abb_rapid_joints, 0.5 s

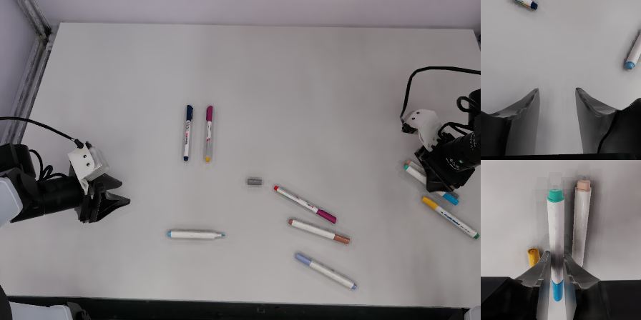R joints -10 104 65 -43 -16 -57, 325 -343 32, 18 25 -95, 75 -66 -3, 11. L joints 24 86 38 -31 62 76, 274 283 66, 45 -77 -45, -86 -51 2, 33. Camera -21 40 780, 46 1 -89, 3 -100 0
T_ROB_R: MoveAbsJ [-10.4,103.6,64.8,-43.2,-16.2,-56.6], vmax, fine, tool0;
T_ROB_R: g_MoveTo 11.2;
T_ROB_L: MoveAbsJ [23.7,85.9,38.1,-31.0,61.9,76.0], vmax, fine, tool0;
T_ROB_L: g_MoveTo 33.4;

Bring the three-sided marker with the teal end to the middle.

T_ROB_R: MoveAbsJ [-10.3,100.4,67.4,-47.8,-16.1,-56.5], vmax, fine, tool0;
T_ROB_R: g_MoveTo 0.0;
T_ROB_L: g_MoveTo 32.8;
